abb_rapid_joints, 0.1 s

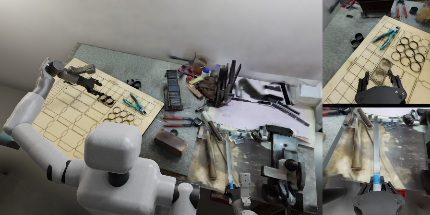R joints -71 5 70 -131 28 29 57, 152 -447 36, 71 11 -69, 13 -99 -2, 19. L joints -85 62 84 -66 -43 16 -77, 517 301 112, 20 -67 -71, -96 -29 0, 55. Camera -220 -187 1194, 53 10 -84, 20 -98 0
T_ROB_R: MoveAbsJ [-70.5,4.6,70.5,-131.1,28.1,29.3,57.4], vmax, fine, tool0;
T_ROB_R: g_MoveTo 19.0;
T_ROB_L: MoveAbsJ [-85.4,61.9,83.5,-65.8,-43.3,15.8,-76.6], vmax, fine, tool0;
T_ROB_L: g_MoveTo 54.9;

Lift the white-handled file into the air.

T_ROB_R: MoveAbsJ [-63.6,12.1,64.6,-130.1,29.4,31.2,58.3], vmax, fine, tool0;
T_ROB_R: g_MoveTo 0.0;
T_ROB_L: g_MoveTo 55.4;
